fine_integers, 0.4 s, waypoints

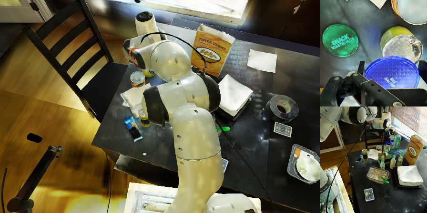R 746 258 129, 13 -5 -99, 33 94 0, 82. Camera 8 126 1035, 46 6 -89, 12 -99 0
74562,25761,12888,5042,29631,-373,8184

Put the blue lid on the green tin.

74877,27986,11357,5342,29496,-457,7121
